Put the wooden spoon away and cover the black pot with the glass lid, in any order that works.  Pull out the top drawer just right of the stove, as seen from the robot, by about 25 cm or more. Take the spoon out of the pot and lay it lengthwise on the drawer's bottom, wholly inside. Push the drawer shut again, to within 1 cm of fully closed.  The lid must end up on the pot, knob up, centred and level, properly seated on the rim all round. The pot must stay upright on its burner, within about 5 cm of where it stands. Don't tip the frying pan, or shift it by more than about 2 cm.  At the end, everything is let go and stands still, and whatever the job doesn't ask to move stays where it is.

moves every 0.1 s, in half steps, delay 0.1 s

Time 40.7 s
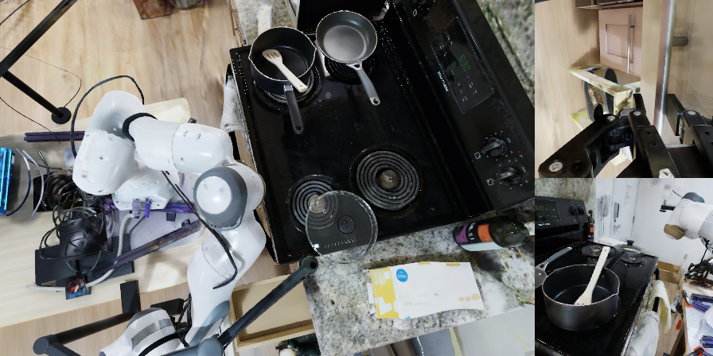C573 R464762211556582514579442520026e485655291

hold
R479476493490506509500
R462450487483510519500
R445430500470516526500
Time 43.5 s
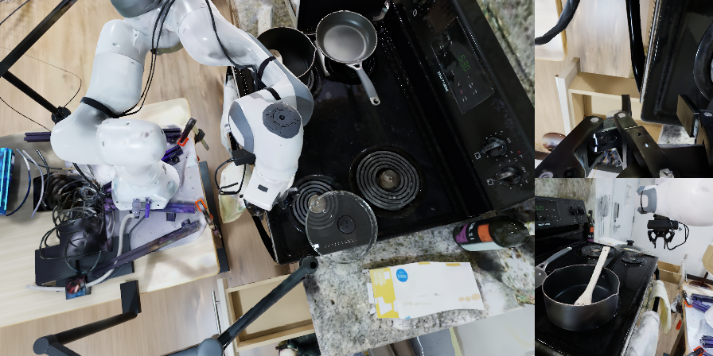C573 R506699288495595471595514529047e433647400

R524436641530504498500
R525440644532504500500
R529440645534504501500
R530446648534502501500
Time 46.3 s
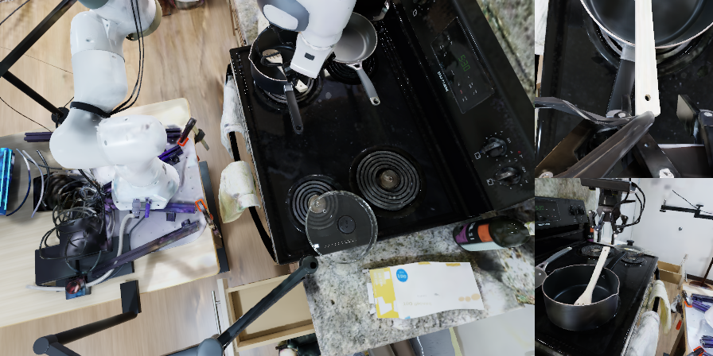C573 R528683378494599514591500541047e419635399

R499504497
R499504496
R499502496
R499502496
R499502496
R499502496
R499502496
R499502496
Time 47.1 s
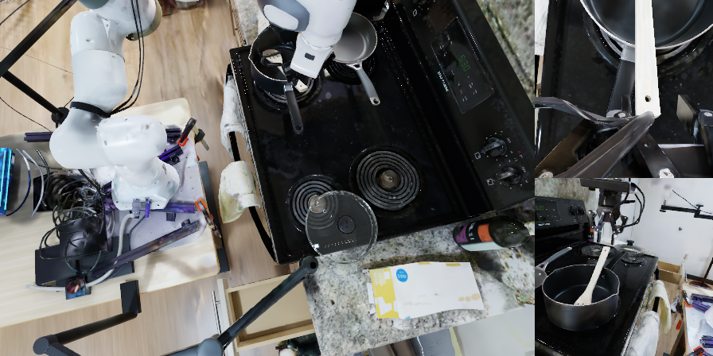C573 R528683378494599514591500541047e419635399

hold
hold
hold
hold
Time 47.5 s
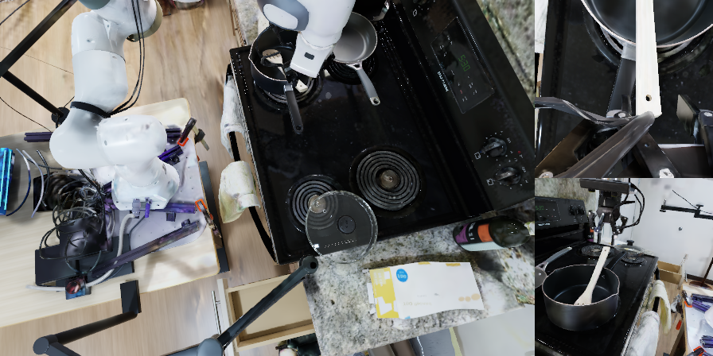C573 R528684378494599513591500541047e419636399

hold
hold
hold
hold
hold
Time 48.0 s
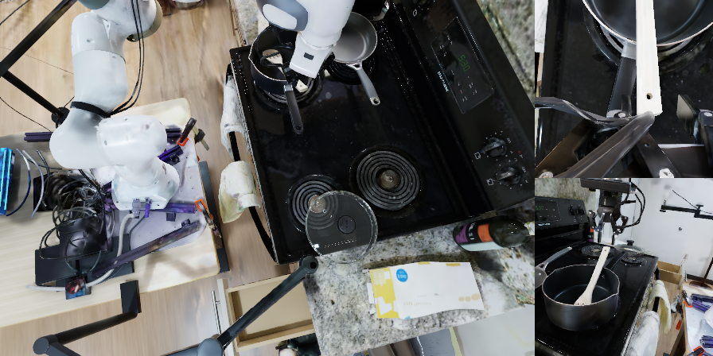C573 R528683378494599513592500540047e419636399

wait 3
R494516517504498501500
R488530534508500503500
R483546543509500505500
R480558546508502507500
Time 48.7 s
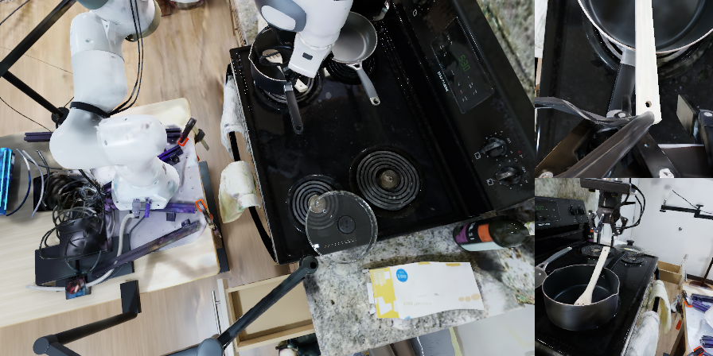C573 R527685380494599515591499541047e417636400

R485560533506502506500
R490558522
R498552512
R502548507
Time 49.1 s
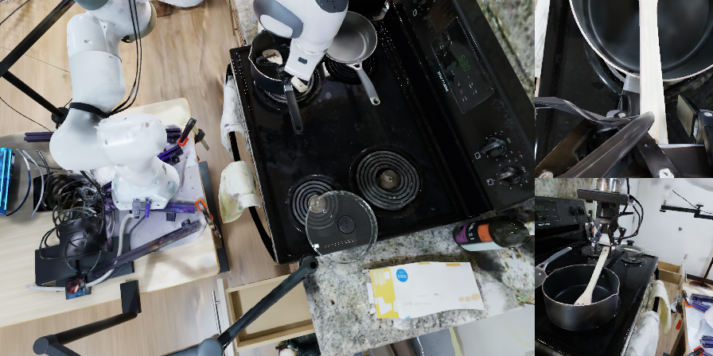C573 R524692386491598519591501541047e415638400

R503536503
R504524499
R504514499
R506510500
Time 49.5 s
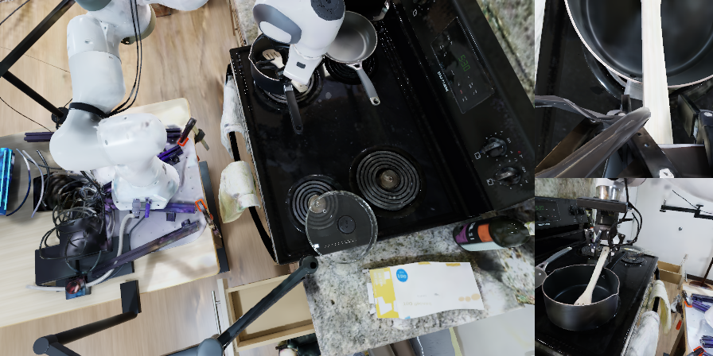C573 R524696387490598519591501541047e414640401

R506508500
R506508500
R504508499
R502506501
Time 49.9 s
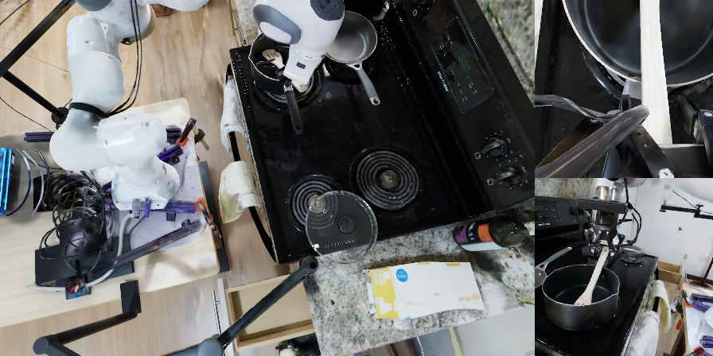C573 R524697386491598519591500541047e414640401

hold
hold
hold
hold
R500498500500500500460
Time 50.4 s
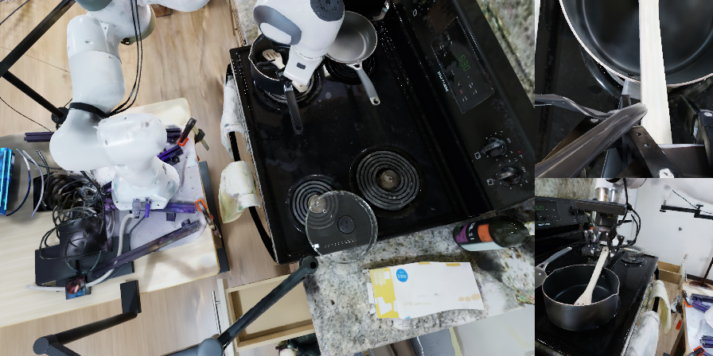C573 R524698386491598519592501540047e414640401

R500498500500500500460
R500500500500500500460
R500500500500500500466
R500500500500500500475
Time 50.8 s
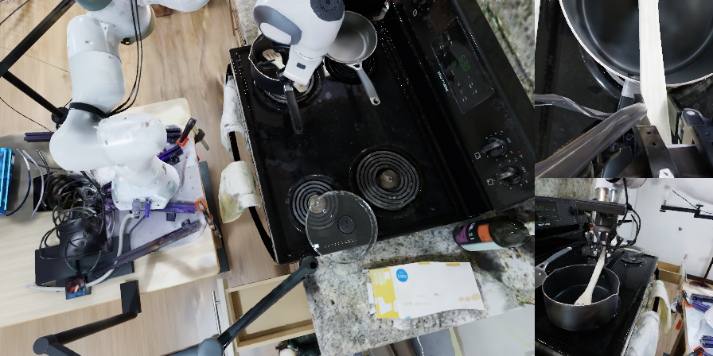C573 R524698386491598519592501540025e414640401

R500500500500500500475
R500500500500500500475
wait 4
R503476492504500501490
R505452485508500503490
R510430476515502505490
R511414468520502509490
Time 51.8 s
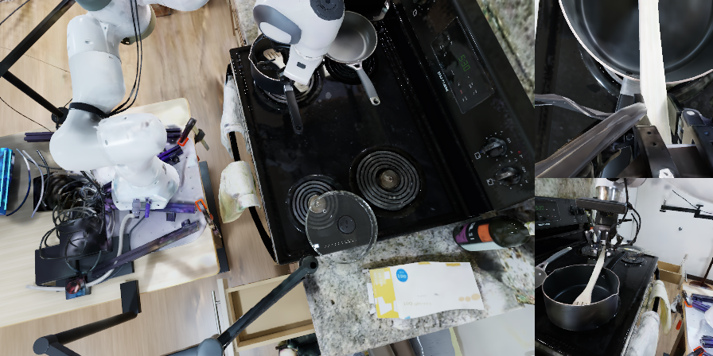C573 R525696386493598519592499540025e415639401

R512406458530502517490
R515402450537502521490
R517400444543502523490
R518398441547502522490
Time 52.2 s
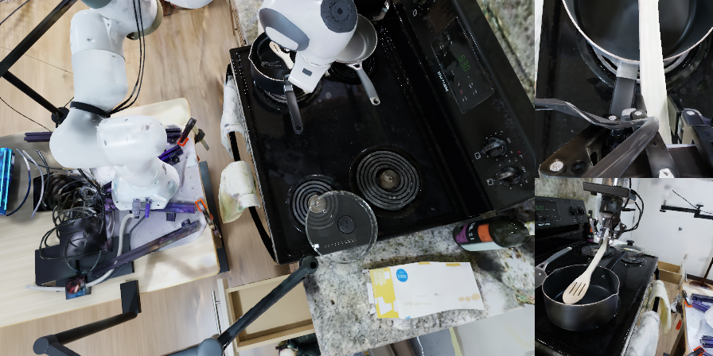C573 R528686380491595530594498534025e422632397

R510418459538498517490
R500440481525494513490
R492462499514490509490
R485478512506488508490
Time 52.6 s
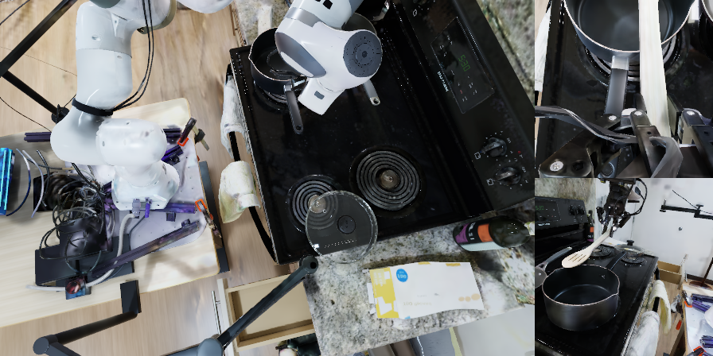C573 R532677372489588546596497529025e432622390

R483488511502488507490
R485490507501488509490
R489490502502492505490
R494490498503494503490
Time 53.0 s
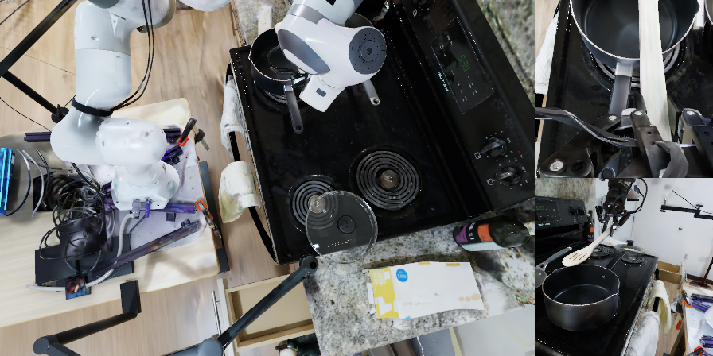C573 R531676374485587546595499532025e432621389

R499492496
R502494494
R501498496
hold
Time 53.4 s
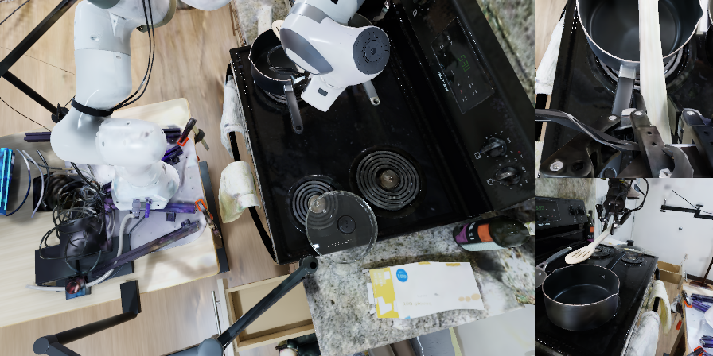C573 R530674374483587547594500534025e433620388

hold
R499504502
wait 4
R481506457502520501490
R461512417506540502490
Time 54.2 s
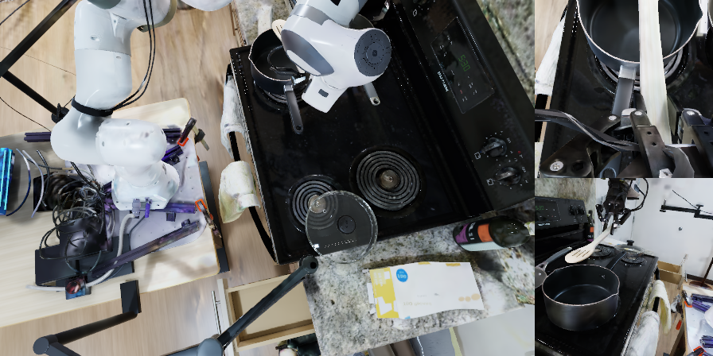C573 R530675373483586548594500534025e433619387

R443514383509556503490
R431516369512566502490
R428516372513570500490
R426518375511572499490
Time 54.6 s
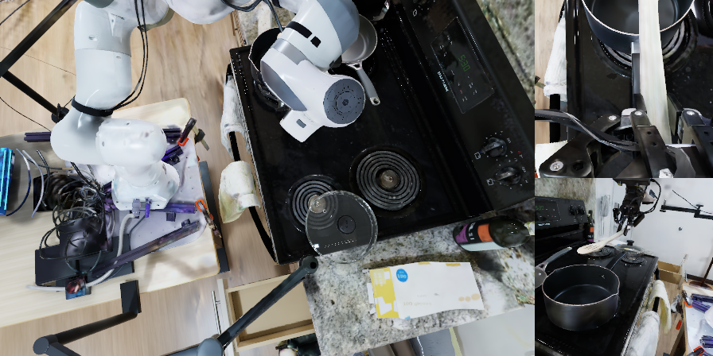C573 R523676357492583555599502512025e433618387

R430520377508572501490e481530525
R433520376506572500490e492532525
R435520370504572499490
R435520364503572499490
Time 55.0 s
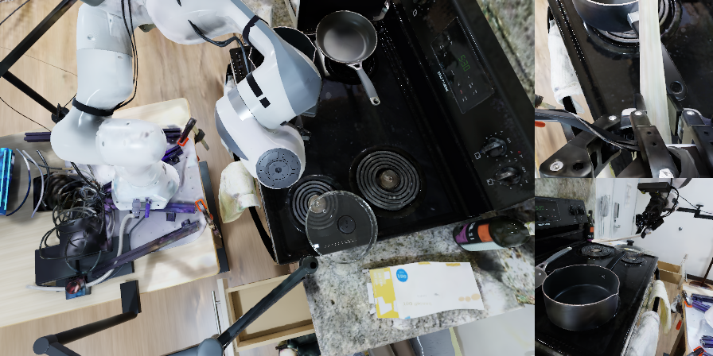C573 R512678338509579561598506479025e432618387

R435522355501574498490
R435524351500574500490
R430526347500574500490
R427526344500572500490e569522483
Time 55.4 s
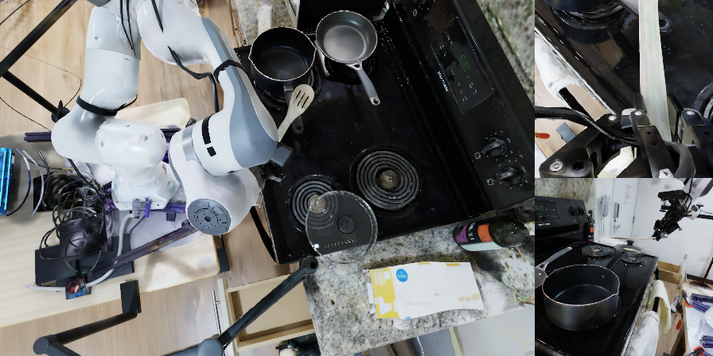C573 R502682318527577558585509448025e437620386

R424528339497572501490e581520473
R422532334495574502490
R418536332492572504490
R417538334490570505490
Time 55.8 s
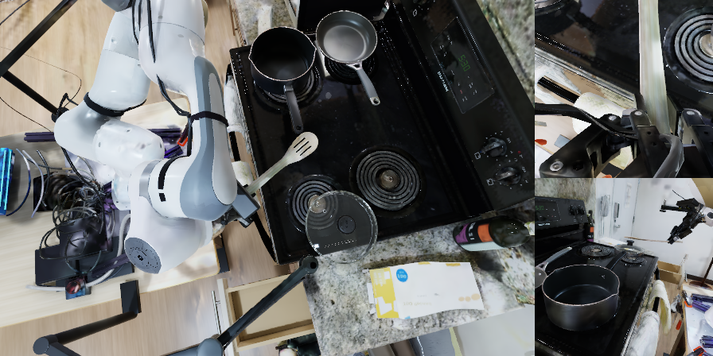C573 R490688295543577547563512423025e449620380

R416540336490568505490
R416544336489568507490e580498422
R420550337489566507490e578498413
R425556335489566507490
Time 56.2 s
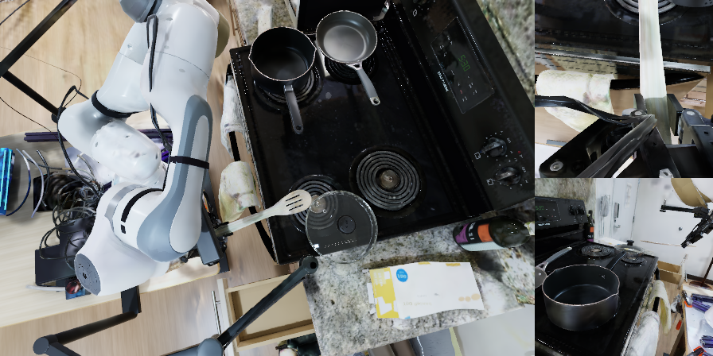C573 R477694273551581528535510407025e460620370

R438566341485564514490
R452576350483560519490
R474580371480550527490
R491580389478544533490
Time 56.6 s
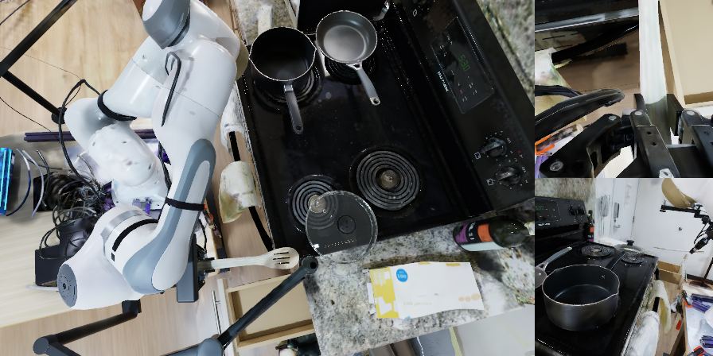C573 R467705252549587509507506400025e471621358

R503578406478536535490e544582509
R504574415475532536490e544598519
R505572417474528533490
R503570417471524528490
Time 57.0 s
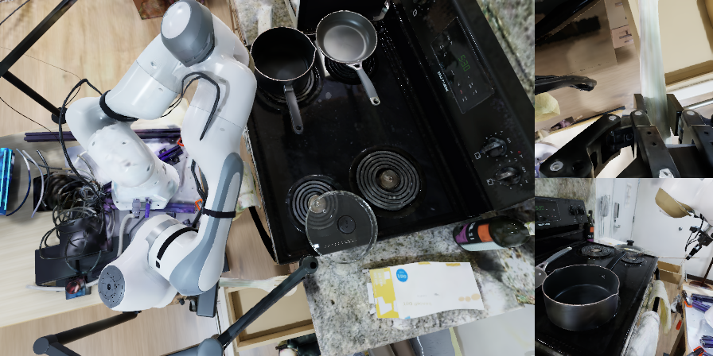C573 R470719242535594498494500400025e476628357

R511562417471518517490
R515554419472512507490
R520544422474506495490
R523536426475502487490
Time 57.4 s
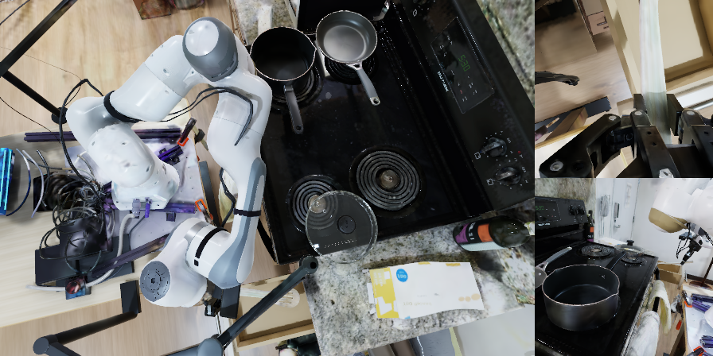C573 R476731236527596489491491401025e480638358

R525532428476496483490
R526530431479492482490
R526530435482490483490
R531532439486490485490
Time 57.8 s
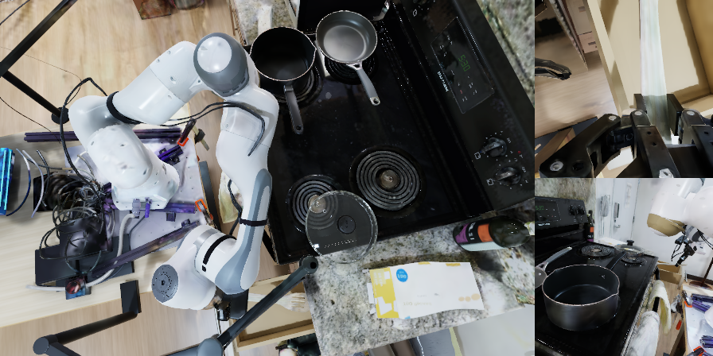C573 R484739231536592486494487401025e483642353

R536534445493488485490
R542536451499486485490
R545538456503484484490
R545538456505484485490
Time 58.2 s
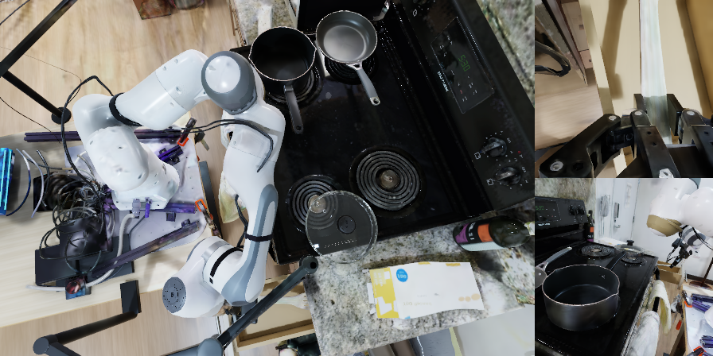C573 R494746228543590491502489401025e487644345

R546540457507482486490
R546542457507482486490
R546546457506482487490
R543550455506484487490
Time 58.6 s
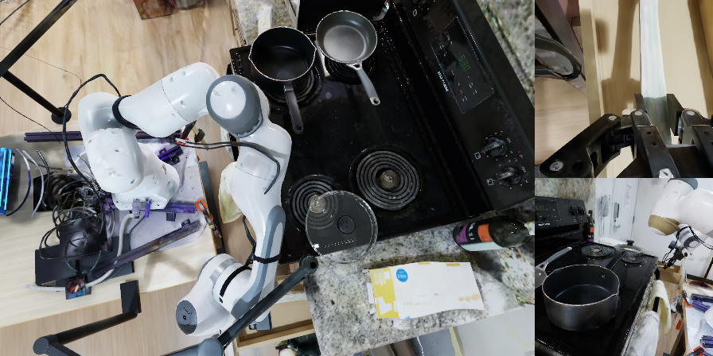C573 R505752227550586503514496401025e489645334

R538556458506486489490
R531562460506488489490
R515562463503492492490
R499560466500496494490
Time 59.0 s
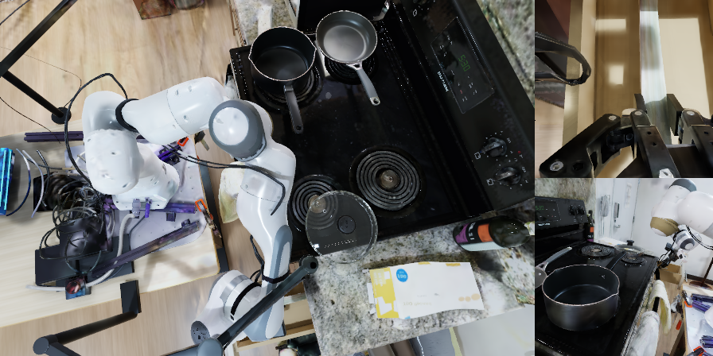C573 R516759226555582514523501403025e491648324

R488556468498502495490
R481554470496504494490
R474542472495504496490
R467530472494506498490
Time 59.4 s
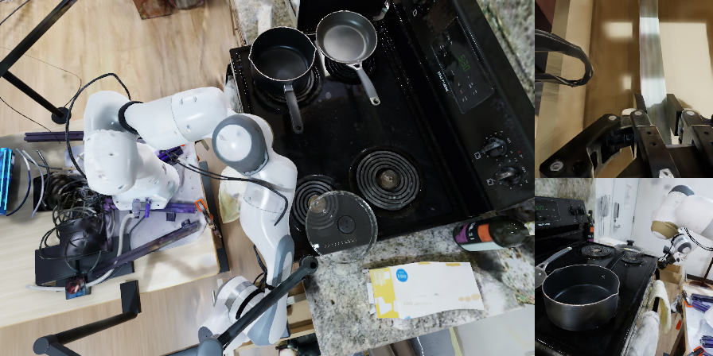C573 R520765226558579518526502403025e492652319

R464520469494506500490
R462514468493506502490
R462512470495506502490
R460512469495506502490
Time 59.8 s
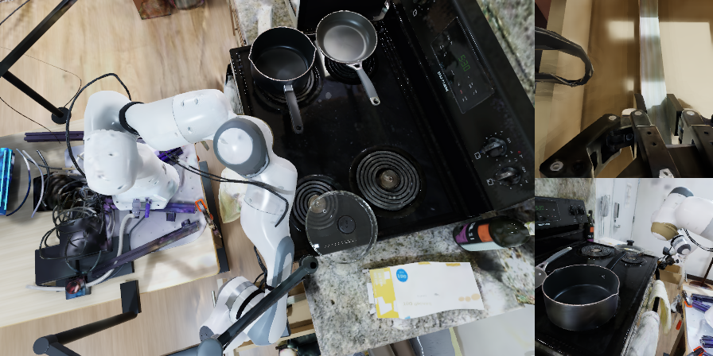C573 R521766226559579518526502404025e492654318

R463512473495506502490
R473508480496504501490
R486502493
R495498502
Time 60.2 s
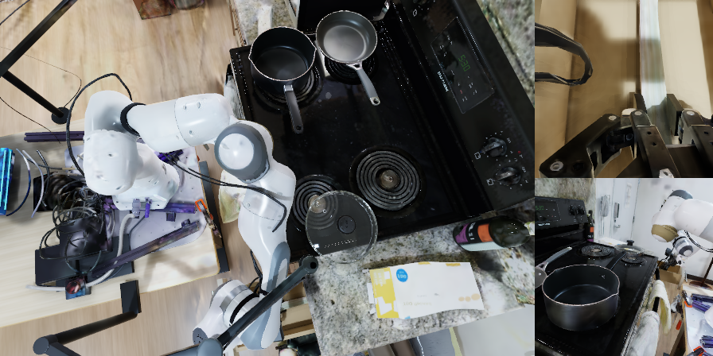C573 R516768222559580514524500403025e492656316

R500496506
R502496507
R502496507
R501496504
R501496504
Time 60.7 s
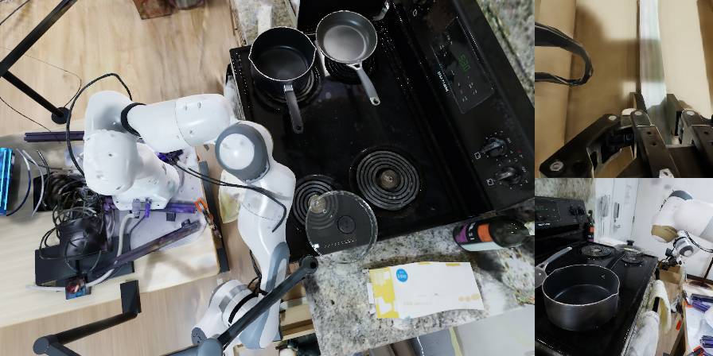C573 R516768222559580514524500403025e492656317

R499496502
hold
hold
hold
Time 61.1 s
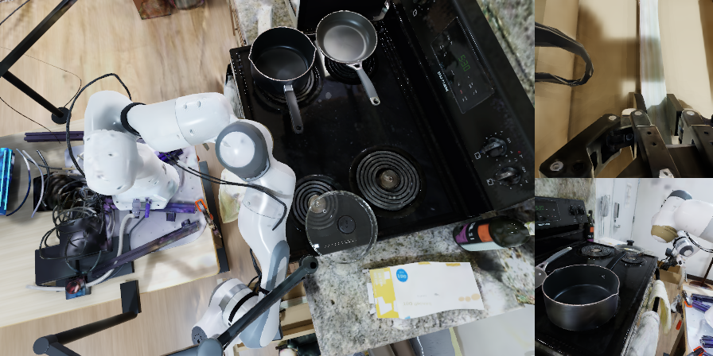C573 R516768222559580514524500403025e492656317

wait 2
R503500499500500500520
R503500499500500500520
R503500499500500500520
R503500499500500500511
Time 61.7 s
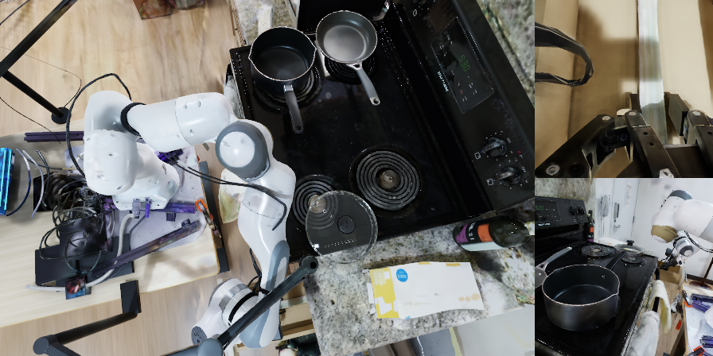C573 R515768222559580514524500403037e492656317

hold
hold
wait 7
R468472489490502509500
R436446478480504516500
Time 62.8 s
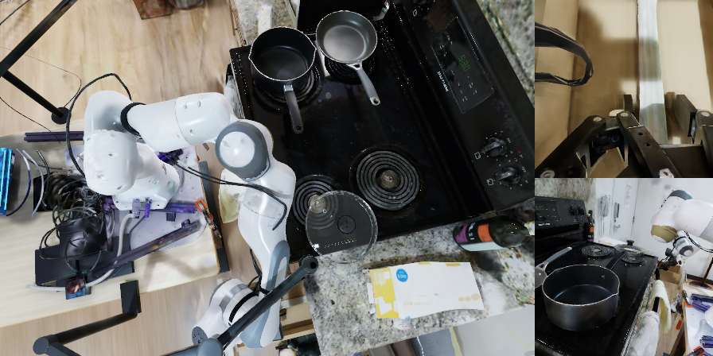C573 R516768222559580514524499403044e492656318

R406420472468506525500
R390410475462506529500
R386406480462504531500
R385408484462504531500
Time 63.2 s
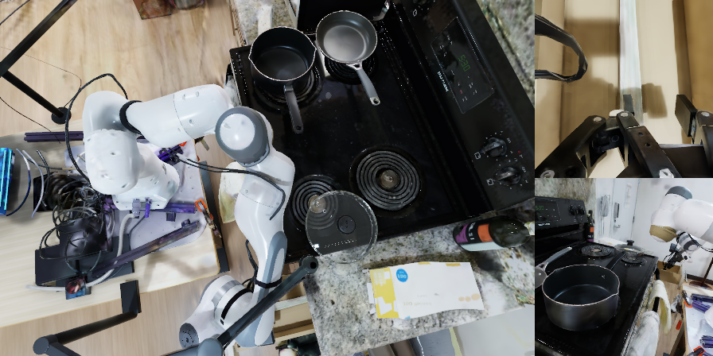C573 R505757216551586501521489403044e492654325

R391420486466502526500
R395434485471502524500
R401448485474500521500
R400460483478500520500
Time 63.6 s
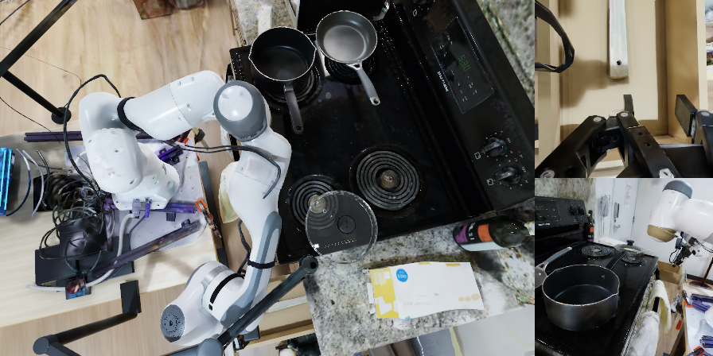C573 R490745213540591487520477405044e491652334

R398468482481500519500
R400472483483500519500e499502510
R398478484483500518500e501504503
R398482484486500516500
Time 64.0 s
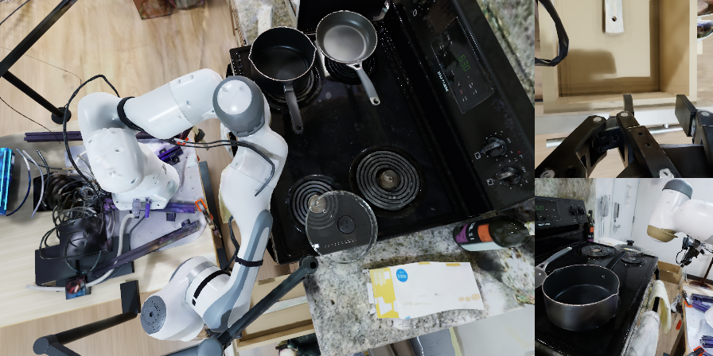C573 R476742211534592479520471406044e491651336

R400486483489500515500
R405508482493500514500
R409530482497498514500
R421542484502498513500
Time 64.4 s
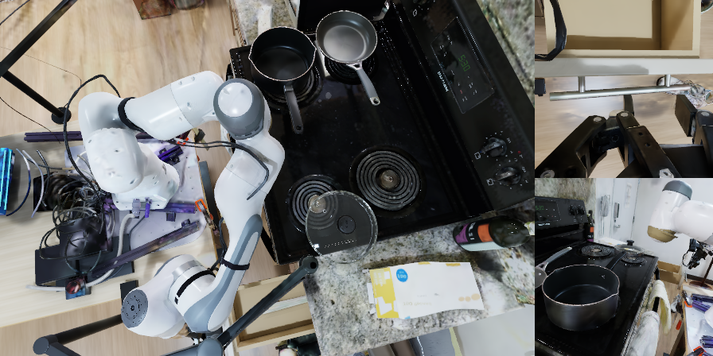C573 R463741210529593476520469407044e491652334

R439564488507496511500
R458578488510494508500e506520428
R477582488513494506500e503520429
R501584490515494501500
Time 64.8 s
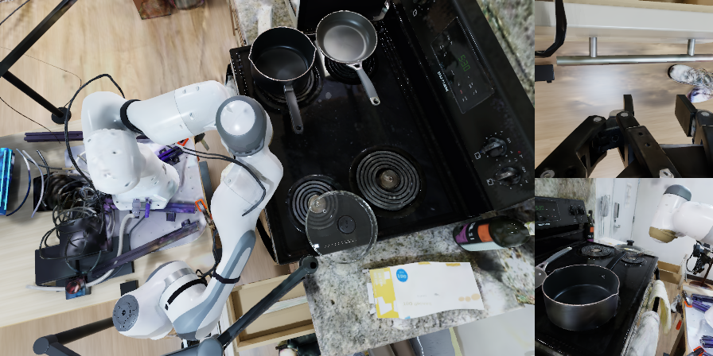C573 R453750211525595480520475405044e492654326

R519584494518494498500
R527572495514494496500
R549548500513494492500
R568526504510494489500e498490482
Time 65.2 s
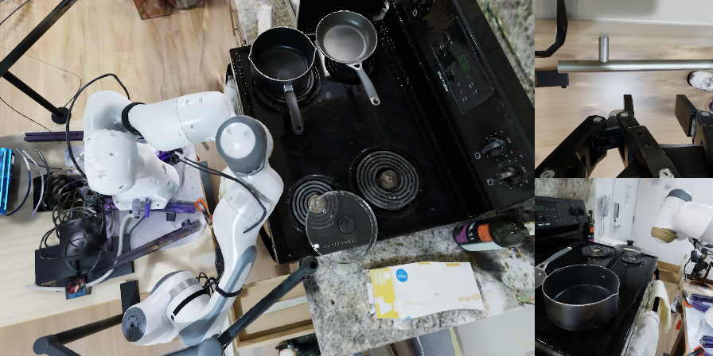C573 R456762212527596489522483404044e492656319

R582512509511496487500
R595504513510498484500
R607500520511500480500
R621496524512498477500
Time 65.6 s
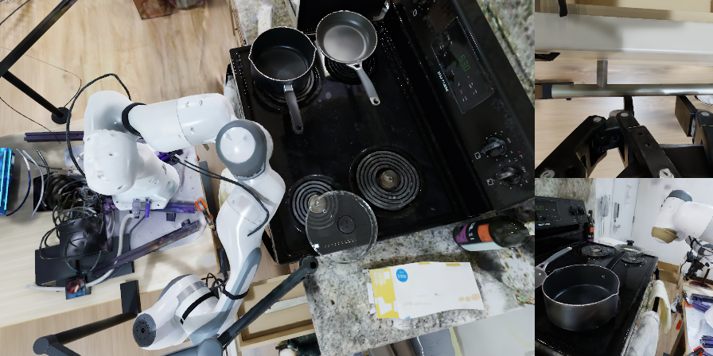C573 R464765213530595494523486404044e492656317

R632492528513498475500
R636490529513498475500
R634490529513500475500
R633488531513500475500
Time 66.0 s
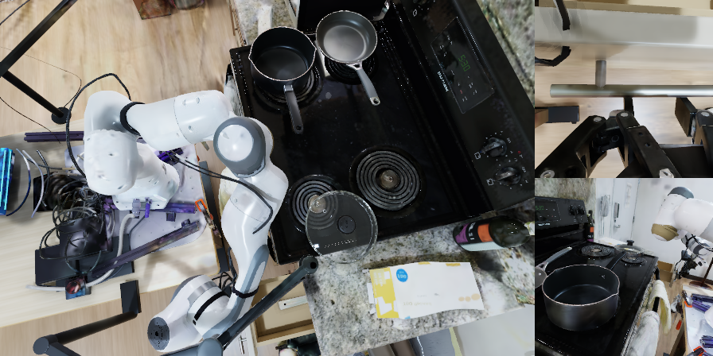C573 R478766216538593499524490403044e492653318

R631488530513500475500
R628488529513500475500
R628488529513500475500
R628488529513500475500
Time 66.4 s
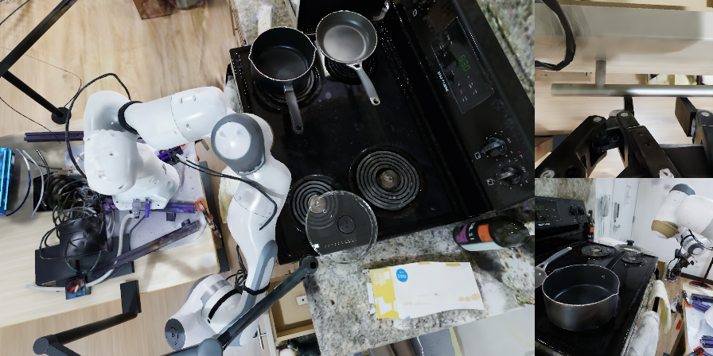C573 R493766219546589504523493403044e491651319

R626488528514500477500
R625488530514500477500
R625486530515500475500
R623486529515500475500
